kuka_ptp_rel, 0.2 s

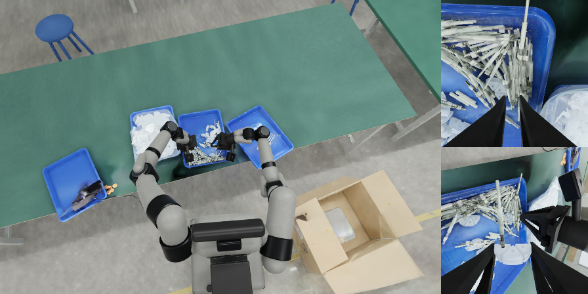R joints -12 6 -3 -82 -56 -87 -65, 449 23 124, -2 77 -64, -2 64 77, 39. L joints -51 26 -58 -58 -59 -55 -51, 472 164 50, -3 -1 -100, -14 99 -1, 16. Camera -49 16 1284, 39 -2 -92, -7 -100 -1

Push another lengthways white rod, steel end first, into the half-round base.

R: GRIP(0.0)
L: PTP_REL {A1 0.81, A2 -0.35, A3 0.17, A4 0.50, A5 -1.54, A6 0.21, A7 0.91}
L: GRIP(8.2)
